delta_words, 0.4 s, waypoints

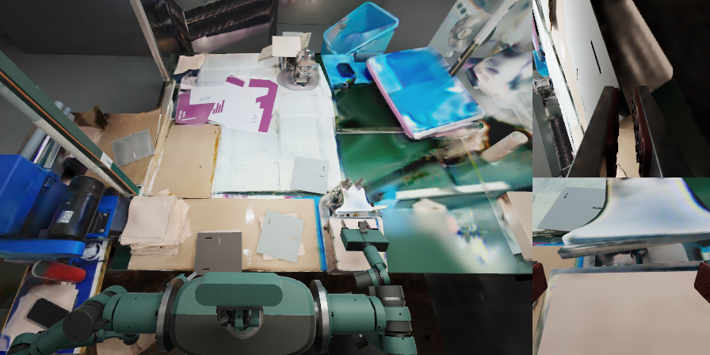R 386 984 301, 0 61 79, 100 2 -2, 86. L -290 1154 115, 54 56 63, -38 83 -41, 7. Camera 1186, 2 89 46, 100 -2 0

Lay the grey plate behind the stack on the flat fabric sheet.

R right 0 L left 1 down 7 near 1 tipnear 2 tipleft 2 close 7
